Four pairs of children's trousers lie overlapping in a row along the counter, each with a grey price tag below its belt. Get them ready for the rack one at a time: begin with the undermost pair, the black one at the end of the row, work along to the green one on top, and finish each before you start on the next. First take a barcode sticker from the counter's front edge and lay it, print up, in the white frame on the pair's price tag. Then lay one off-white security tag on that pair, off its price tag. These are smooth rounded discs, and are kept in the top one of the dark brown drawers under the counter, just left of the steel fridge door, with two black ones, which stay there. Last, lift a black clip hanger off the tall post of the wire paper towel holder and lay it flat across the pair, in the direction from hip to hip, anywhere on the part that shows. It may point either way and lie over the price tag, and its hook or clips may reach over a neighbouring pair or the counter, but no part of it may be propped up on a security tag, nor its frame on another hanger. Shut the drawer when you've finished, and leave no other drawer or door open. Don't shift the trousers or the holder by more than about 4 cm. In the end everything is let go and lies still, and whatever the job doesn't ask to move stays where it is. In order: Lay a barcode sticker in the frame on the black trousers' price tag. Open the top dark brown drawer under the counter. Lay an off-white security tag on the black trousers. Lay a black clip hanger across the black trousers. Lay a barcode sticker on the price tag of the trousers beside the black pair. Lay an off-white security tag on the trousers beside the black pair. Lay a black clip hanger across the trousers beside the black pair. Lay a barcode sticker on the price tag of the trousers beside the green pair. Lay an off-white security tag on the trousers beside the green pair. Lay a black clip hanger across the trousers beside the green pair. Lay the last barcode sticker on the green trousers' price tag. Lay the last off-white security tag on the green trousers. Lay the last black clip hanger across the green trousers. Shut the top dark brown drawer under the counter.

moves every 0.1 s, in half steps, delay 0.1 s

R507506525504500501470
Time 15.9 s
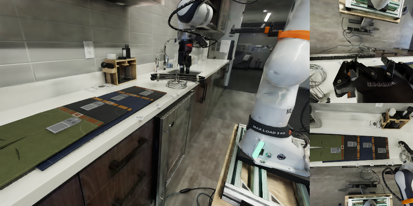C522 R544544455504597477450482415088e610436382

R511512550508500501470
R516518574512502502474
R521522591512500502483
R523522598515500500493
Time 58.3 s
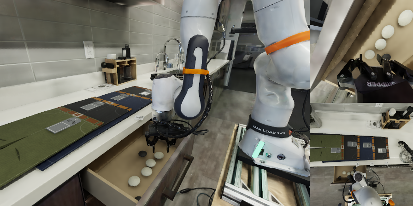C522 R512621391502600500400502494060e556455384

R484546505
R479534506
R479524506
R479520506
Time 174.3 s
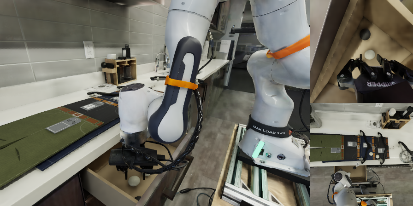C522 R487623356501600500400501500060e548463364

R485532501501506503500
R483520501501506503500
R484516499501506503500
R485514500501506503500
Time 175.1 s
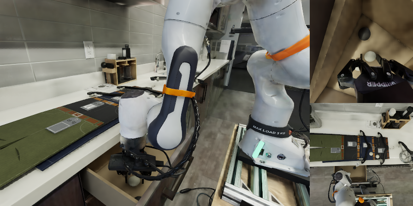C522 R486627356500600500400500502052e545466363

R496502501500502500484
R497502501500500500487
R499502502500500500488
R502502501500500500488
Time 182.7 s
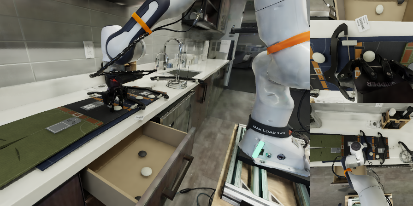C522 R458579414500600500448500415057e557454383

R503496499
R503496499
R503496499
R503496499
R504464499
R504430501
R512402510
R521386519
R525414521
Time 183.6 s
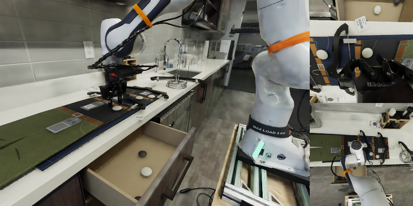C522 R457571414498600499448498415057e560452383

R526448519
R523482514502498492500
R520502510504498493500
R518506510504498493500
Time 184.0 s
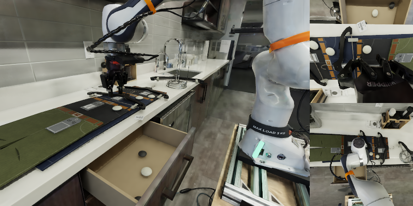C522 R458562415497600498447497415057e565448383

R515506511504498493500
R514506509504498495500
R508504507
R503502503
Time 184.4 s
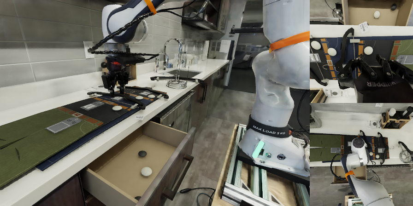C522 R459562416500600500448499415057e565448383

hold
hold
hold
R522496517501500503489
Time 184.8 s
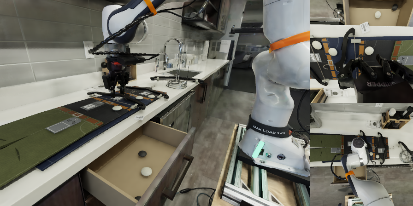C522 R460563417500600500448500414057e565448383

R545492535501500503489
R566488550503500505492
R576480558501498509500
R580476557501496511500
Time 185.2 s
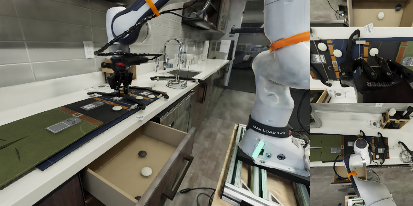C522 R465563422501600501447502415046e567447384

R581474555502494513500
R582474553502494513500
R580476551502494513500
R580476551503494511500
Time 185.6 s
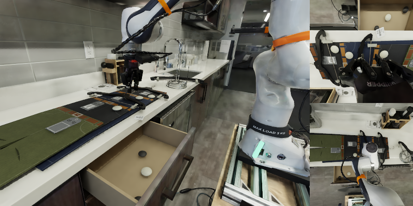C522 R477561432499600502447501415046e576443386

R578476552503494511500
R576476552505494512500
R576476552504492514500
R576476552504492514500
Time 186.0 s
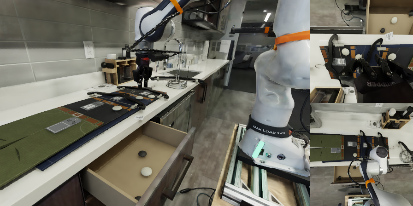C522 R488559441497600504448501415046e584440387

R576476552504494514500
R575476553504494514500
R575476553504494514500
R573476555505494512500
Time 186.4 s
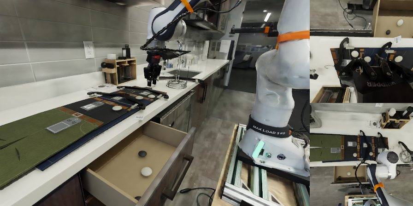C522 R500557450494600505449501414046e593438387

R573476555505494512500
R571476554505494512500
R570476556506492513500
R570476556506492513500
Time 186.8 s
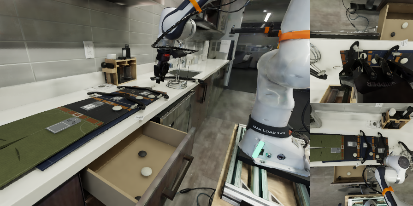C522 R512555460491599505449500414046e600437388

R572476557506494513500
R570476556506494514500
R570476558506494513500
R570476558506494513500
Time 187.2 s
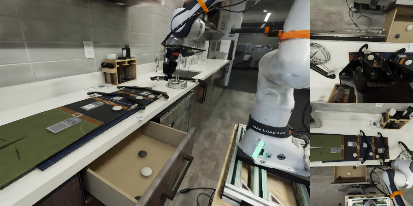C522 R523553469489599506450500413046e606437387

R570476558506494513500
R567476559506494513500
R567476559506494513500
R567476559508494513500
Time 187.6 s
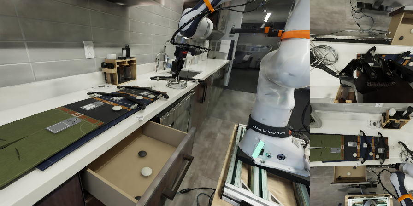C522 R535551478486599507451500413046e611437387

R565474561508494513500
R565474561508494513500
R562474562506496514500
R561472566506496514500
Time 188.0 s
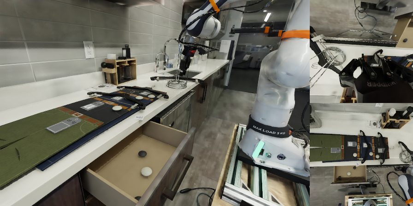C522 R547549486484598509453500412046e615437387

R557470571506496514500
R555470576506496513500
R552472580506496513500
R550476585507496511500
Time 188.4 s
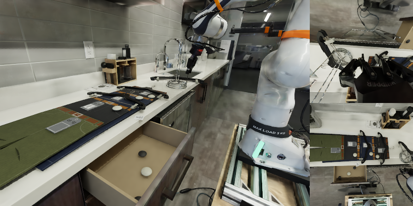C522 R558547495479597511453500411046e617438388

R549478589506496508500
R545482596506496508500
R540484599505496506500
R534486605505496506500
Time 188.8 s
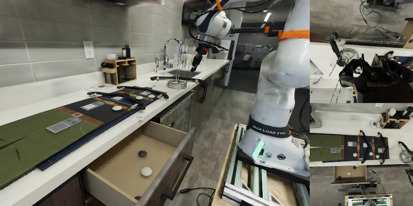C522 R567545505474596512454499411046e614438391

R531486608505494504500
R527488614506494502500
R526490617508494501500
R524494621508496501500
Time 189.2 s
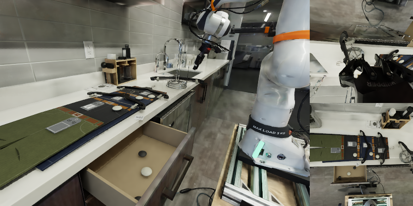C522 R573544517470594513455497411046e603440398

R526498622506496500500
R516500593504496499500
R513500590506494502500
R507500584505494504500
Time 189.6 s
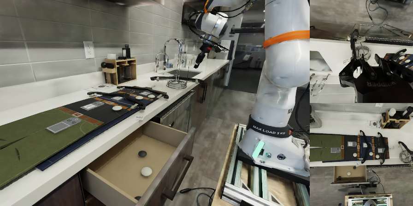C522 R577544530470594514455499411046e590445407

R507496582506496506500
R504496566505496504500
R502496559505496504500
R498496554505496506500
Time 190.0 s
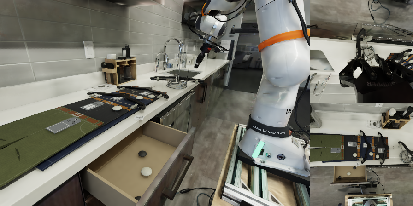C522 R580544537470594514456499410046e586449413

R496494551506496506500
R499494550506496506500
R498494546506496506500
R497494543504496508500
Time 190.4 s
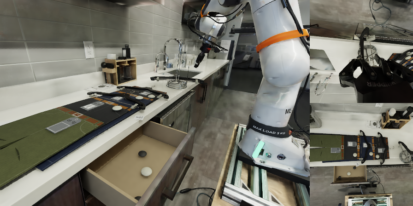C522 R581544542469594514456499410046e585452417

R497494543504496508500
R497496543504496508500
R496496539506496506500
R492496531506496506500
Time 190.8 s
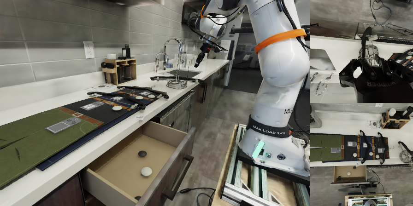C522 R582544545469594514456499410046e584453420

R490496526505498506500
R488494524505498506500
R489494522505498506500
R491494522505498506500
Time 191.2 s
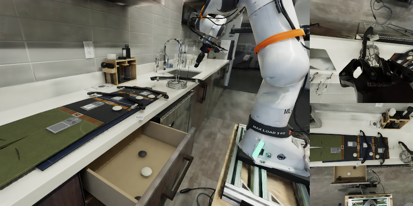C522 R582544546469594514457499410046e584454421

R495496517505498506500
R496498511
R498498506
hold
